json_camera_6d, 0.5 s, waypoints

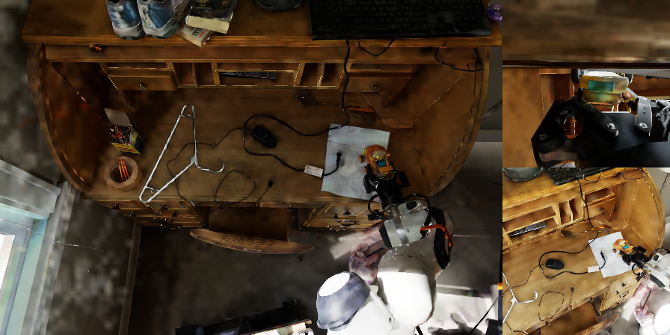R 451 -11 1076, -9 -86 50, -100 9 -4, 76. Camera 1222, 0 -35 -94
{"arm": {"position": [0.451, -0.011, 1.076], "rotation": [0.014, 0.501, 0.865, -0.995, 0.089, -0.035], "gripper": 0.076}}

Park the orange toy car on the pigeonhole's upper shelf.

{"arm": {"position": [0.449, -0.015, 1.077], "rotation": [0.019, 0.503, 0.864, -0.995, 0.090, -0.031], "gripper": 0.025}}
